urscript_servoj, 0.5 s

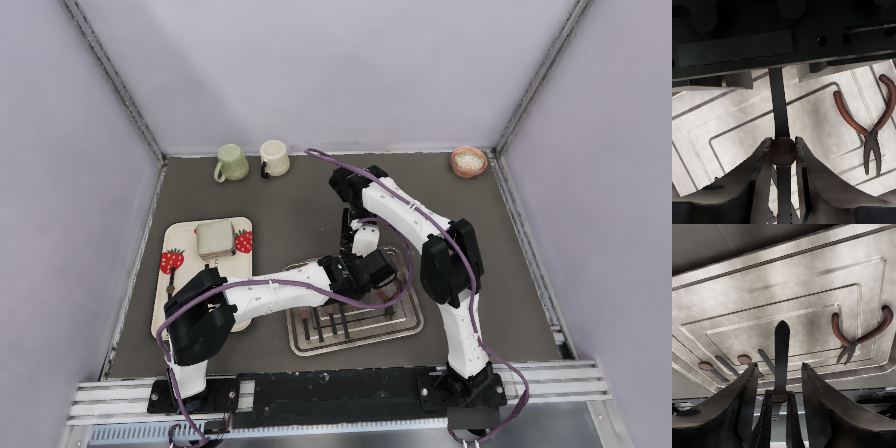R joints 32 123 109 -75 1 40, 320 -75 101, 0 0 -100, -13 -99 0, 36. L joints -65 110 82 -31 -34 -41, 259 -67 103, 68 -15 -72, -23 -97 -3, 19. Camera -105 -2 918, 53 -2 -85, -2 -100 1
servoj([0.5591, 2.1540, 1.9069, -1.3112, 0.0189, 0.7049]) # right
rq_move(149) # right
servoj([-1.1402, 1.9196, 1.4308, -0.5427, -0.5903, -0.7114]) # left
rq_move(198) # left

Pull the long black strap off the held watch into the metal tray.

servoj([0.5576, 2.1692, 1.9177, -1.3199, 0.0176, 0.7042]) # right
rq_move(147) # right
rq_move(255) # left
